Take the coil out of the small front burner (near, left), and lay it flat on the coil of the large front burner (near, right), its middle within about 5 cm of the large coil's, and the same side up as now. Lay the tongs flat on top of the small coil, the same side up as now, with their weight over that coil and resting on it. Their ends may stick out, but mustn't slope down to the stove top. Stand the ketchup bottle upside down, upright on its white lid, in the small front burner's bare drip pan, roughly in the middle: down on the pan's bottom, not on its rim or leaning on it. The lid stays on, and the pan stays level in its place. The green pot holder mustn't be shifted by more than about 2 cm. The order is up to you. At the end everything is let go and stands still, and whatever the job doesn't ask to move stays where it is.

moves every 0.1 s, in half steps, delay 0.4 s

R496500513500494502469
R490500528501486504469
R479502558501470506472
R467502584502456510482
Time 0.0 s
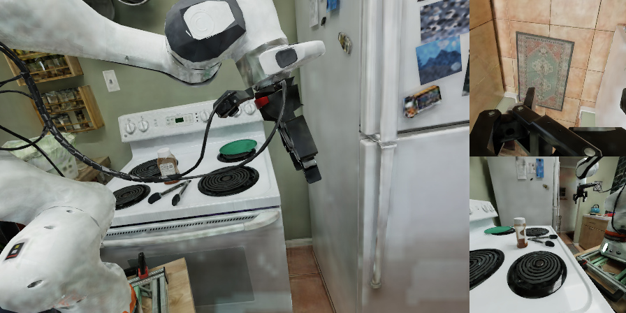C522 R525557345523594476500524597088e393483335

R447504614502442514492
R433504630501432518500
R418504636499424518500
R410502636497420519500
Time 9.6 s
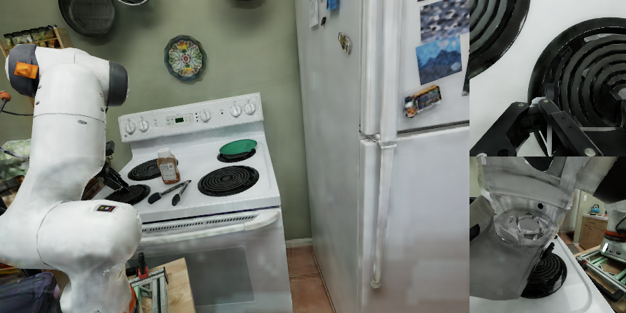C522 R369614478544588517538499408053e415500390

R482472440486498498490
R483466442491494497490
R495446444500492498490
R511428442504492497490
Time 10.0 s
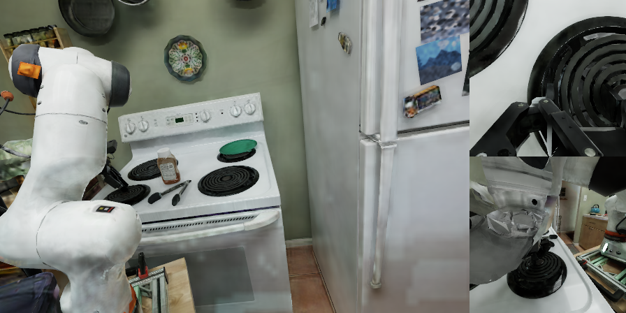C522 R369613477541590511537494407053e416500391

R539412429508490497490
R564402419510486496490
R600408413510482496490
R632414412509478494490
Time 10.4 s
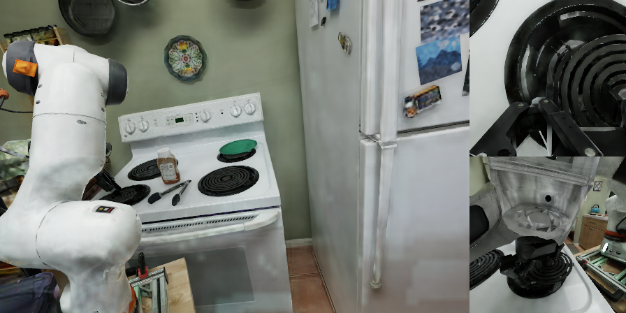C522 R366612468542591508538490408053e415497387

R663426428509476493490
R681434443513476490490
R689440468515476490490
R686446487513476490490
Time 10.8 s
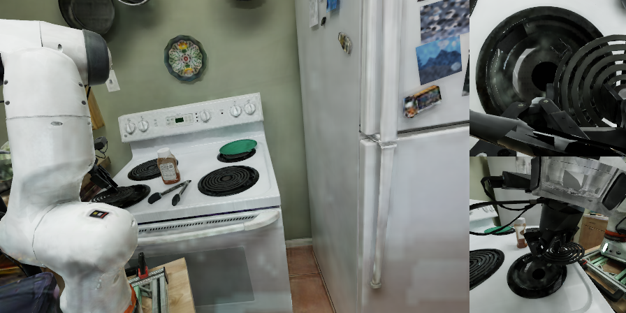C522 R371602457539591510540493409053e415487370

R679456508511474492490
R670466524508474497490
R661474543506474499490
R657480558504474497490
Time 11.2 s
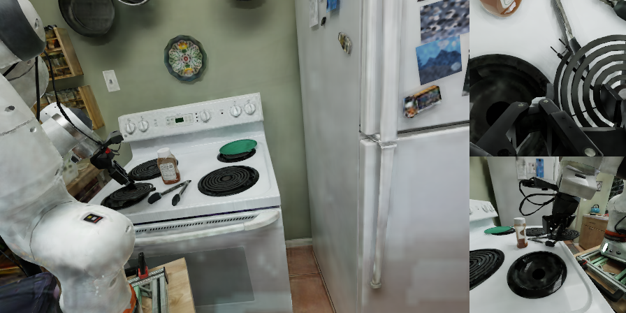C522 R397597448540590515546494411053e408479342

R654484575505474495490
R648490588503474495490
R642502601501472496490
R636508616502472498490
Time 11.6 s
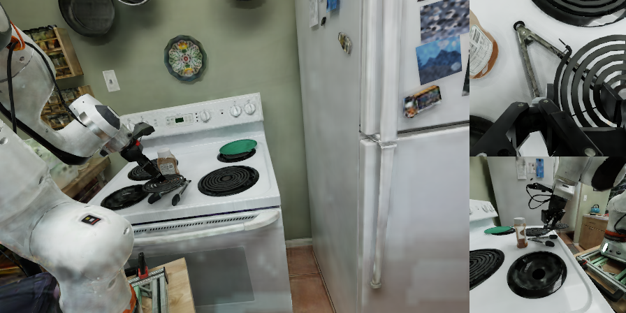C522 R424594450540589521551497414053e406479333

R625524626502470498490
R618538629502470500490
R593554617502472500490
R573562604502472500490
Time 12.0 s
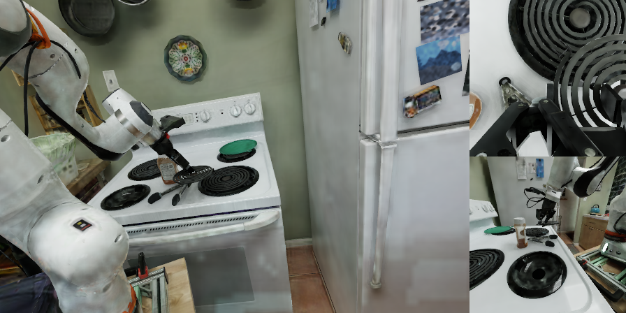C522 R444593457540588526556499417053e410479338

R545556582504478499490
R524544565504482499490
R512524551504488497490
R507506543504490497490
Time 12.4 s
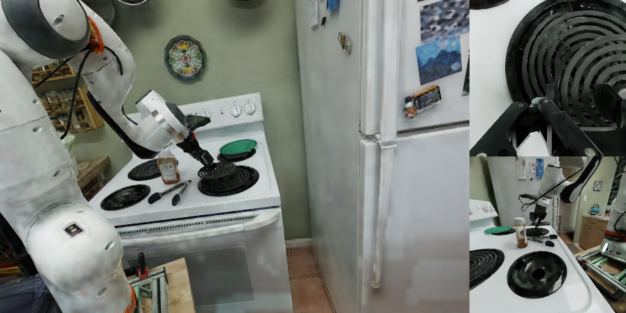C522 R464600470538587531564499423053e425480354

R506492540505492495490
R508486535505492495490
R505484532503492495490
R505484532503492495490
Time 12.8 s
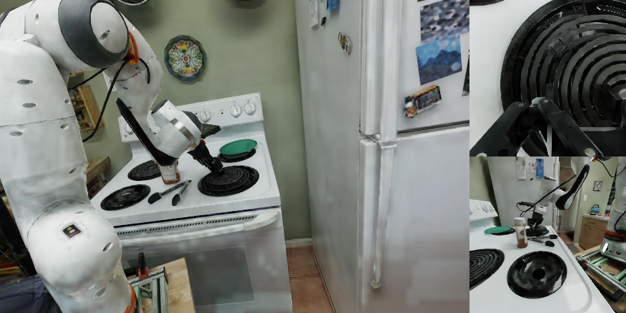C522 R468609474535588532568500426053e434484363

R505484532504492497490
R505486530504492497490
R504488526504492497490
R503494518502492498490
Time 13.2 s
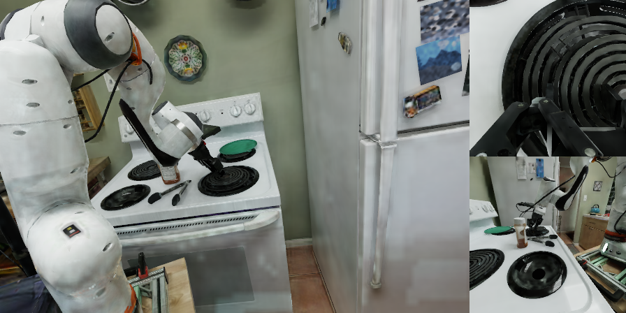C522 R468610475535588532568500426053e435485364

R502498510
hold
hold
hold
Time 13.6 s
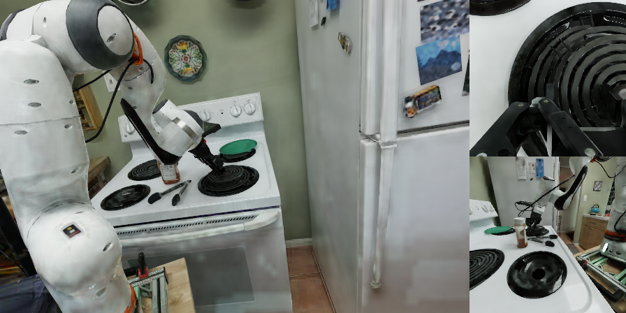C522 R468608478536587535569501428053e435485364

hold
hold
hold
hold
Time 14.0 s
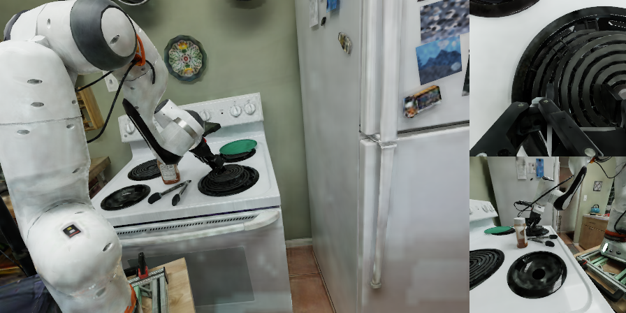C522 R468608479535587535570501429053e436485365

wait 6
R500502498
R500502498
R500506498
R500510498
R500512498
R498516498
R498512498500502500514
R496506501500502502506
R490492500500502502506
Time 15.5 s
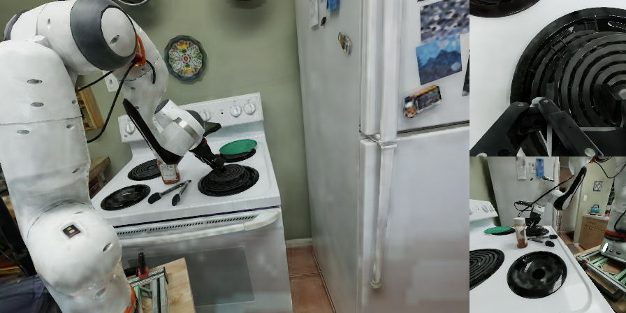C522 R469608479535587536571500429053e436485365

R485478496
R461460484500494502510
R434446470498486502510
R394444444496478503507
